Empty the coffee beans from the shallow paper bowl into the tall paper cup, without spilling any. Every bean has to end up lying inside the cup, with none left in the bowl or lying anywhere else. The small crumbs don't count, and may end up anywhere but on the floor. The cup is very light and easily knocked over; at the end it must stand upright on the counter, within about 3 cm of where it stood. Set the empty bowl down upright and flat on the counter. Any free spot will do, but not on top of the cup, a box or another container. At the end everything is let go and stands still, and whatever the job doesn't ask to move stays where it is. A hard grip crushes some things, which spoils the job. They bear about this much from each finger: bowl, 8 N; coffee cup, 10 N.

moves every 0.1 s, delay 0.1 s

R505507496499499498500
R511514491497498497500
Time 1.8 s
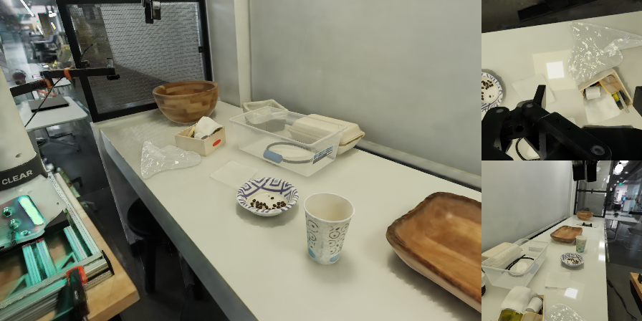C527 R443504458491599486454508588088e372429376

R519524485495496494500
R525532480493495492500
R527534479493494492500
R527535477493493492500
R528535477493493492500
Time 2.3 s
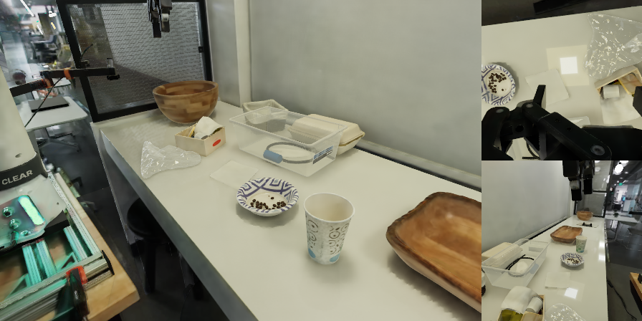C527 R450514452500598479451519585088e373429377

R528535476493493492500
R521526482494494494500
R521526482494494493460
R523528482494494493460
R526532479493493491460
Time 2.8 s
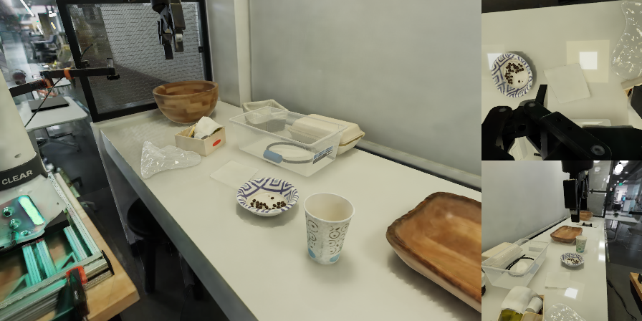C527 R458526445510595471448530580075e375429379

R521526483495495493460
R521527483494495493463
R522528483494496493472
R525532481493495491481
R519526485495497493490
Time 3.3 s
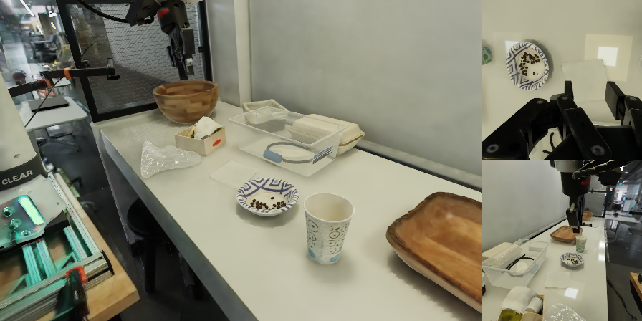C527 R466537438520591465445540573030e378429381

R519529485495497493500
R521530485494496492500
R524534482493496491500
R518527487495497493500
R518530487495497493500
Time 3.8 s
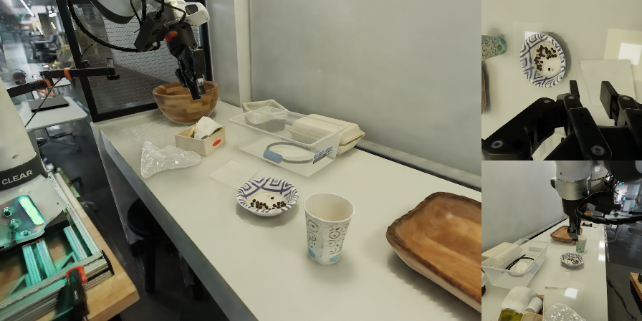C527 R473548432529586459445550566029e383429385

R521531487495496493500
R523535484494496492500
R518528487496497494500
R518531488496497494500
R520532488496497493500
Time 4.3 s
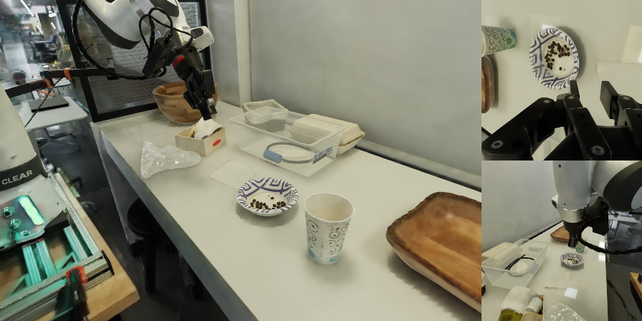C527 R480559426537581455445559560029e392431390

R522537485495496492500
R517531488497497494500
R517534488497498495500
R519535488497498494500
R522538487496497493500
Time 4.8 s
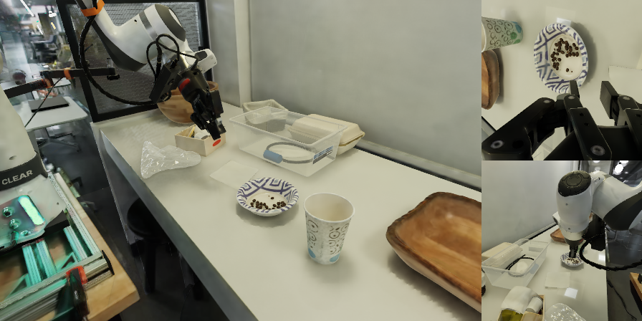C527 R486572420547574451448567552029e403434395

R519531491497498495500
R519532493498498496500
R519529496499498496500
R518527496499498496500
R516524496499499497500
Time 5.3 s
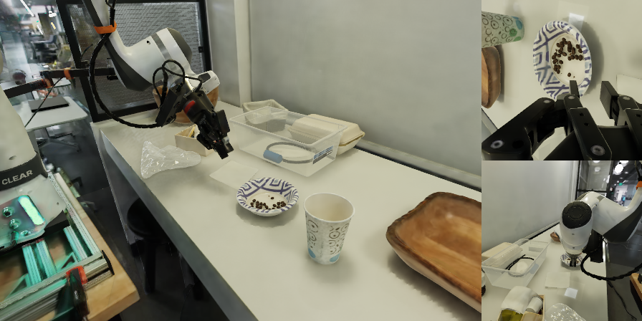C527 R490583416551570450449572547029e412439399

R515521497
R513515498
R512512499500500497500
R511510499
R510509499
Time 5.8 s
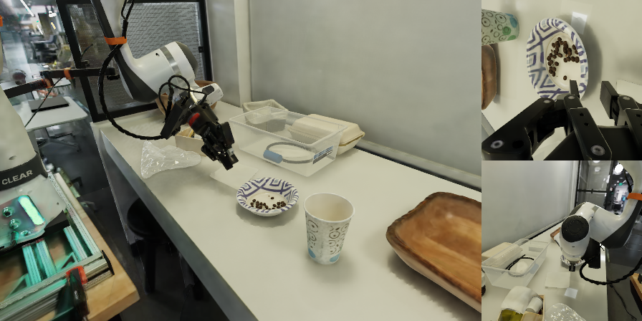C527 R492588415552569449449573546029e417442402

R510509498
R510509498
R509508498
R508506499
R508504500
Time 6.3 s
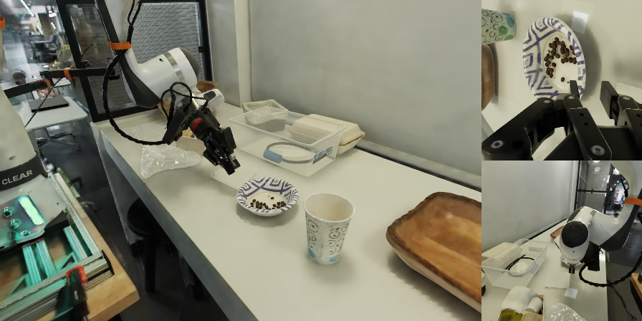C527 R492591414552568449450573546029e419444403

R507502501
R507500501
R507500500
R506500500
R505500500
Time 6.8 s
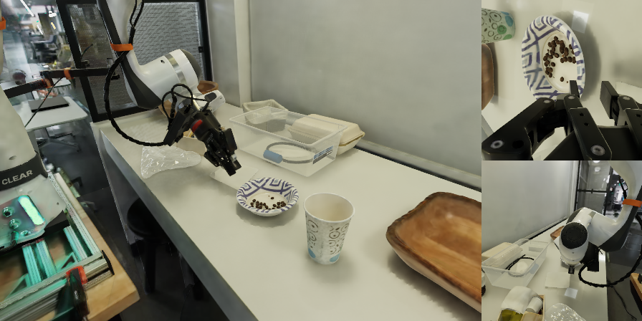C527 R493592414553568449450573546029e420445403

R503501500
hold
hold
hold
hold
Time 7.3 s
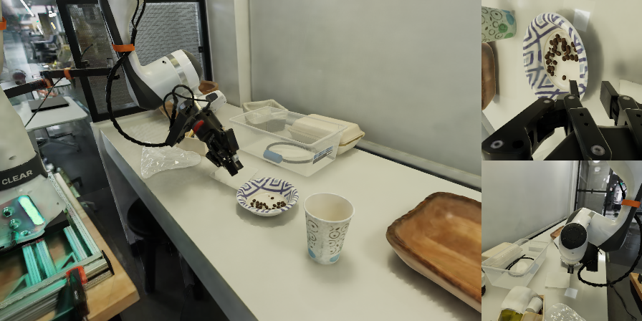C527 R494592414553568449451574547029e421445403

hold
R503505495500499500500
R507511491499498500500
R511517486
R514521485
R515522486
R516520488
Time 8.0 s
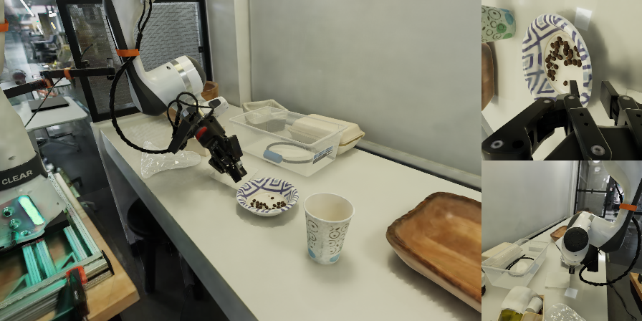C527 R498597410554567450450574545029e424448404

R514517490
R513513492
R509509495
R507506497
R504503500
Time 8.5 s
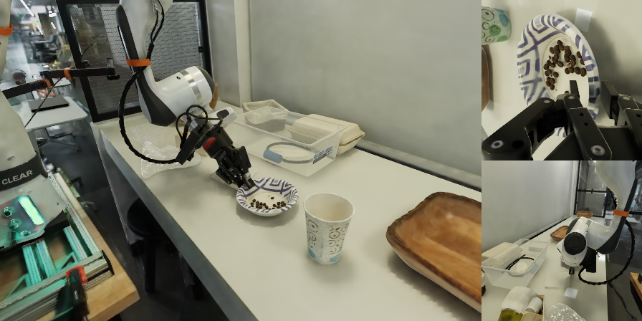C527 R502601406554567450450574545029e429451404

R502501501
hold
hold
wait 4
R500500501500500500481
R500500500500500500481
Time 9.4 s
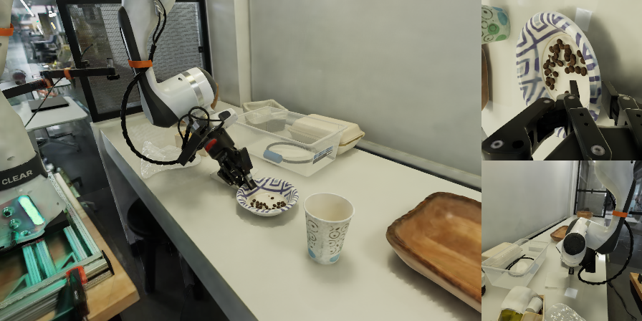C527 R503602406554567450450574545026e430452404

R500500500500500500484
R500500500500500500493
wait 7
R500491500
R500483500
R500464499502500502500
R500447497504501504500
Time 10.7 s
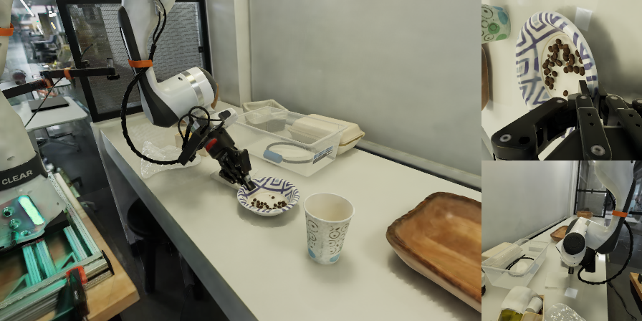C527 R504599407554568451450573546010e426449401

R500430493506502508500
R499419488508502510500
R499419483510503512500
R498424480511503513500
R496442481509503512500
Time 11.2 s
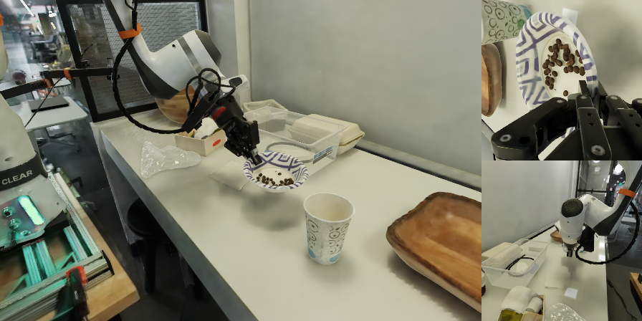C527 R508577405545578456446563556010e416440394

R495459484508502510500
R491478490505500507500
R489490494502499505500
R488497496501499504500
R489498498500499503500
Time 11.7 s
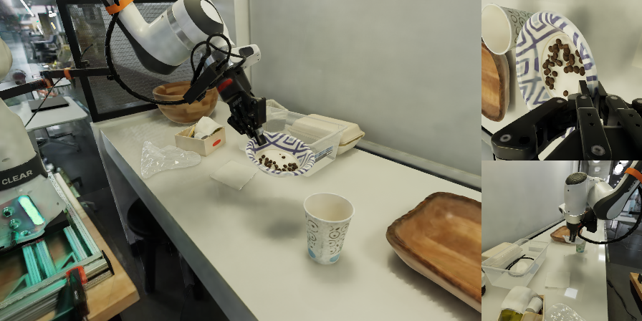C527 R509568401539583460444555561010e408435388

R490497498500499503500
R492496498
R493495498
R495495498
R496496498
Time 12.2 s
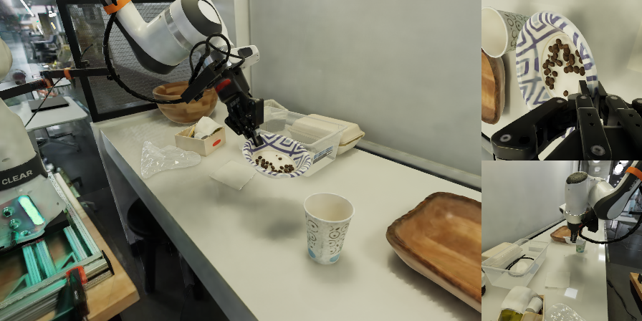C527 R507567401537584461442554561010e406434387

R498498499
hold
hold
hold
hold
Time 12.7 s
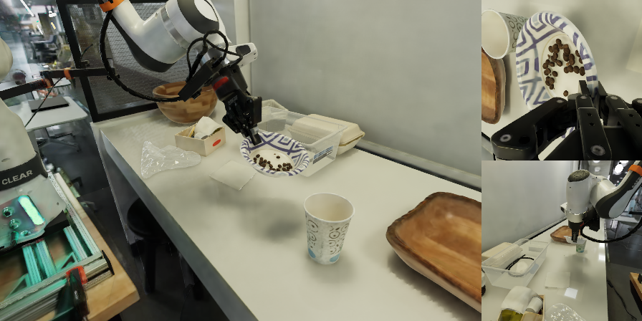C527 R507567401537584461442554561010e405434387

hold
hold
hold
hold
hold
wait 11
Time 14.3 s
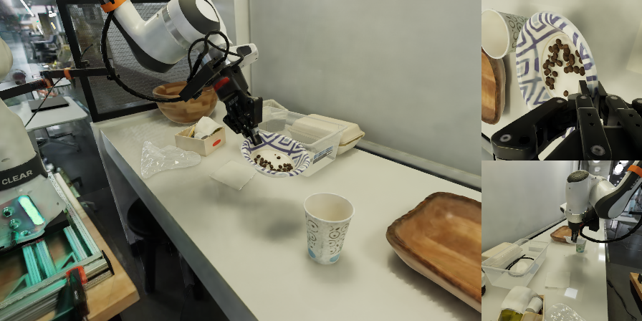C527 R507567401537584461442554561010e406434387

hold
R502493499502502502500
R505486499504504504500
R511476496508508507500
R517467494510510509500
R521464490511512509500
R523465489512512509500
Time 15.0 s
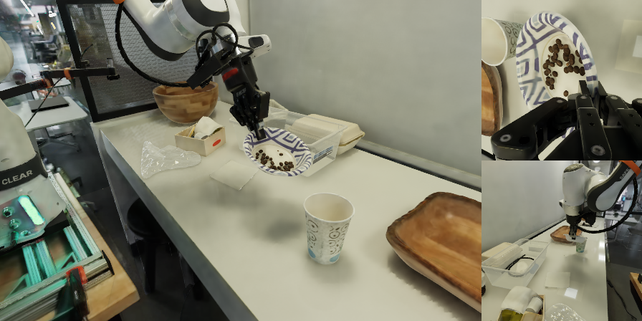C527 R511561400524591466446542573010e406434386

R524470488512513508500
R524475487513513508500
R526481484513514507500
R528486483513514507500
R530490480513514507500
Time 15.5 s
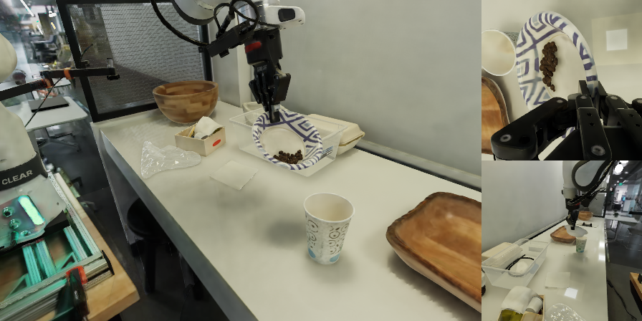C527 R518551396510597480459522588010e408435384

R531492479514514507500
R532494476514514506500
R531495474515514505500
R529496471515513505500
R527497470516512504500
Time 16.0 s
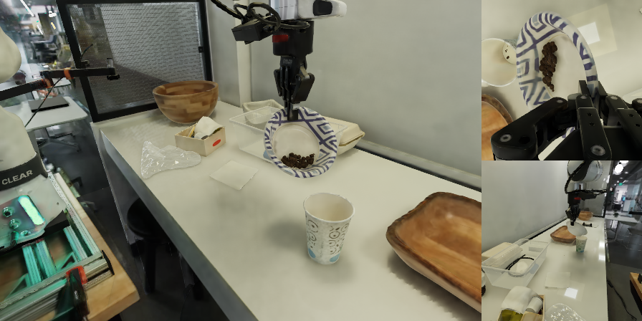C527 R526549389500600499477501597010e416438381

R525498468516510504500
R522500467516508503500
R518500469516505503500
R514500472516503502500
R511497475515501502500
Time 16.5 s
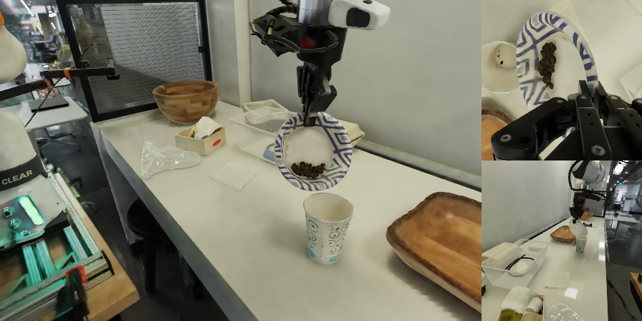C527 R532549380496598521488478597010e423442376

R509495477514500502500
R508494479513499501500
R508494479513499501500
R508495479513500501500
R508495479512500501500
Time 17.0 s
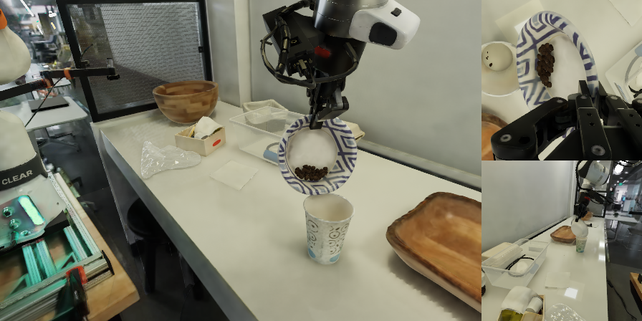C527 R533546374493591541489458590010e427446370

R508496479512500501500
R508497479512500501500
R508497479512500501500
R508498478512500501500
R508498478512500501500
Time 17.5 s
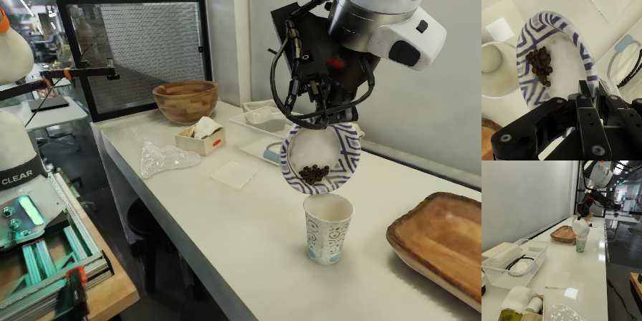C527 R534545370491584554490445583010e431449365

R508499478512500501500
R508500478512500501500
R508500477512500501500
R508501477511500501500
R508502477511500501500
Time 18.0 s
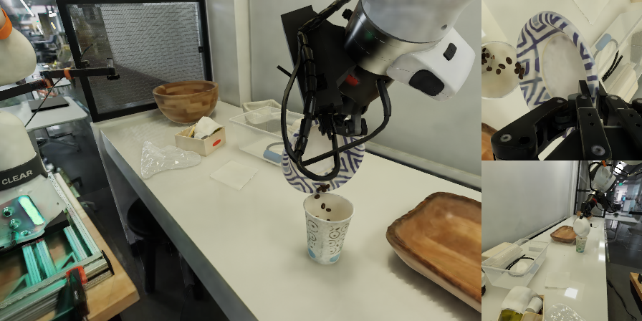C527 R534543365490573567492432573010e435456358

R507503481508500501500
R507504483507500501500
R506504484506500501500
R506503484507500501500
R505503483507500501500
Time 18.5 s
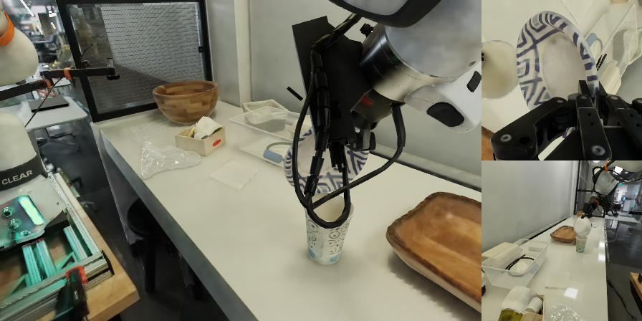C527 R535543361488565575493424564010e439462352

R505504482507500501500
R505504483505501500500
R505505486
R504504490
R503503492
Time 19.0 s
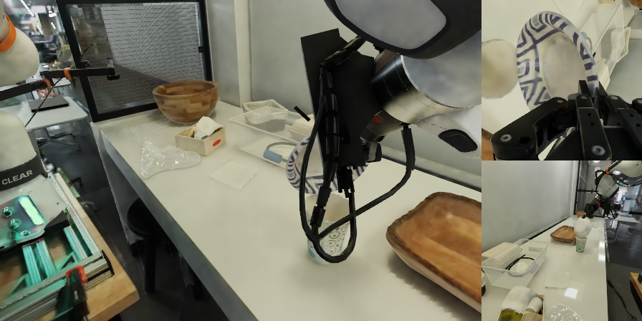C527 R536544358488559580493419558010e441467349

R502502493
R501502493
R500503493
R500503494
R499503495
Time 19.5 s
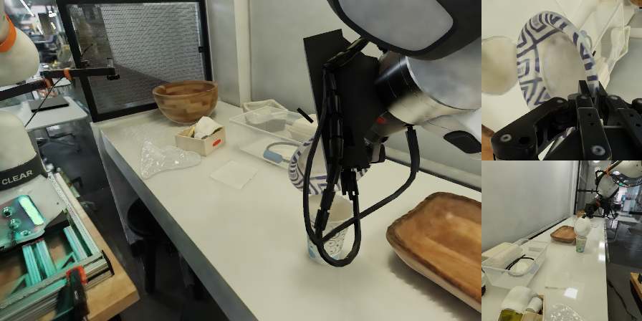C527 R537544357489559580493419559010e441468348

R499503497
R499502499
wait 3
R498497506496499500500
R497495511493499500500
R495490522486497498500
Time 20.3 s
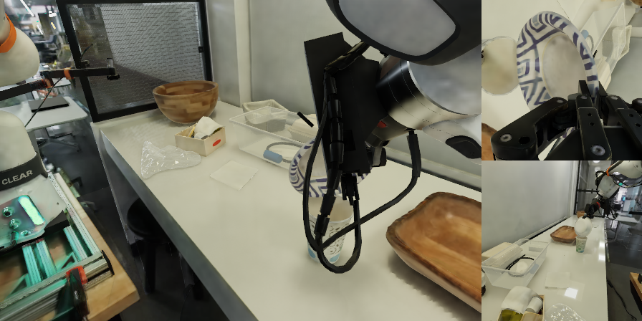C527 R537544357488560579493420559010e441467350

R493486532480496497500
R488484540475495496500
R482484544473494495500
R476488543473493494500
R472492540473492493500
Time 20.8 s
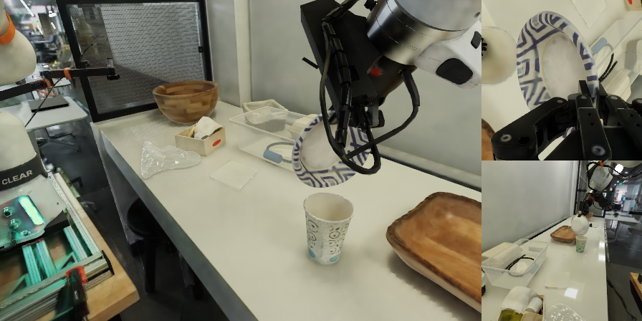C527 R537540372484581556480442579010e436456363

R469499535474492492500
R468503533475492492500
R466507531476492491500
R465509529476491490500
R465512527477490489500
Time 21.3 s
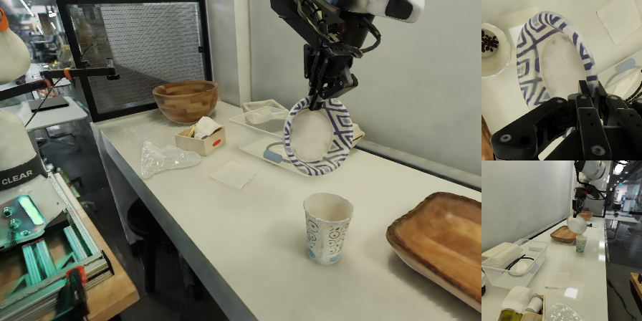C527 R531541383486595529466467588010e426445374

R464514527477490488500
R463517525478490487500
R463519524478490486500
R463522522479489485500
R463524520479489484500
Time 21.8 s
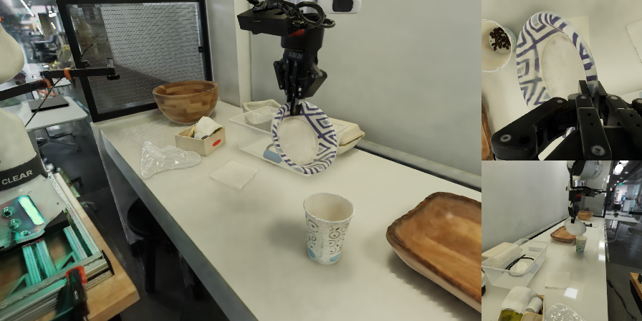C527 R524548392497600499450499587010e416438382

R463527518480489483500
R463529517481489483500
R464532516482489482500
R466534515483489482500
R468538514484490482500
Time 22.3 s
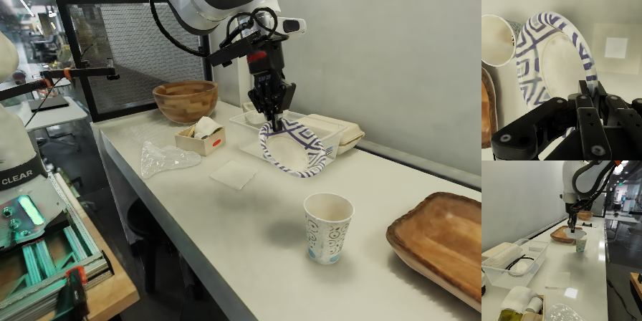C527 R516560397518594471442534574010e410435385

R469541514485490482500
R475531513491493487500
R479535513493493488500
R483539511492493488500
R485537509493494489500
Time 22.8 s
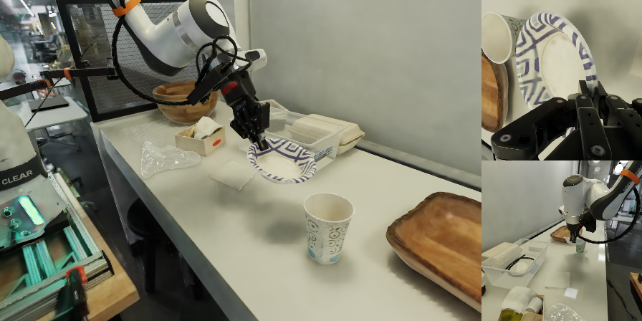C527 R510571398539581456444558559010e412437389

R483545509493495490500
R485547507492496490500
R486547506492496490500
R488539507494497493500
R491535508496498495500
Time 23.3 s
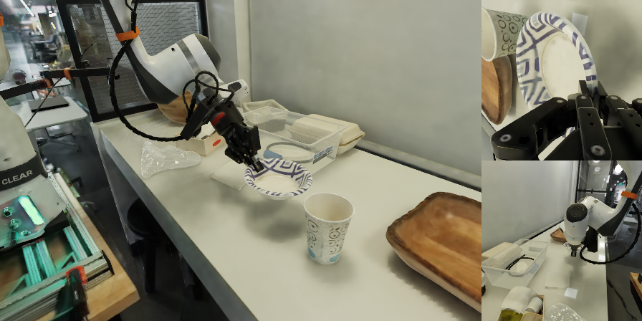C527 R507587399551570450450572549010e421443395

R494529507498498497500
R495526507499498497500
R494524506
R493522506
R492516506
